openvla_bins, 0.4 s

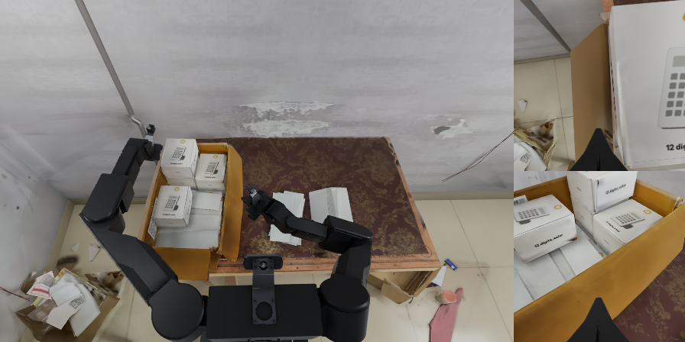R -51 111 1137, -70 -21 68, 63 -64 44, 0. L -431 -66 1237, 1 15 99, 99 11 -3, 0. Camera 1309, 2 -55 -83

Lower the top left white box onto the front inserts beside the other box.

128 128 128 128 128 128 0 129 115 162 142 128 125 0
